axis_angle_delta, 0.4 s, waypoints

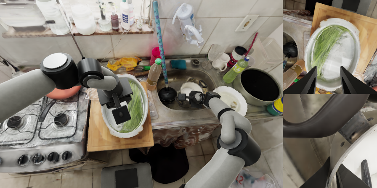R 482 -470 2, 18 -2 -98, 96 -23 18, 6. L 370 -44 339, -8 -19 -98, -23 96 -17, 34. Camera 160 -61 799, 46 -11 -88, -13 -99 6

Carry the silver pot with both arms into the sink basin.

right position: 0.0 -0.2 -0.1; rotation: 0.29 -0.09 -0.95 0.4; gripper: 0.0
left position: 0.0 0.0 0.0; gripper: 3.6
